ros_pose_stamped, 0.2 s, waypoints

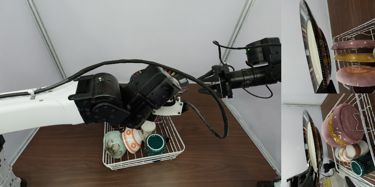R 290 -214 311, 32 84 -44, -16 -41 -90, 42. L 234 -34 308, 83 -30 -47, -44 14 -89, 4. Camera -87 5 582, 77 0 -63, 0 -100 0
right_pose: {position: {x: 0.2903, y: -0.2145, z: 0.3112}, orientation: {x: -0.834, y: 0.155, z: -0.097, w: 0.521}}
right_gripper: {position: 0.0416}
left_pose: {position: {x: 0.2342, y: -0.0343, z: 0.3083}, orientation: {x: -0.499, y: 0.695, z: -0.425, w: 0.295}}
left_gripper: {position: 0.0041}

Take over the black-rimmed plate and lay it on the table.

right_pose: {position: {x: 0.2922, y: -0.2029, z: 0.3156}, orientation: {x: -0.830, y: 0.146, z: -0.096, w: 0.531}}
right_gripper: {position: 0.0432}
left_pose: {position: {x: 0.2473, y: -0.0329, z: 0.2892}, orientation: {x: -0.515, y: 0.668, z: -0.422, w: 0.333}}
left_gripper: {position: 0.0000}
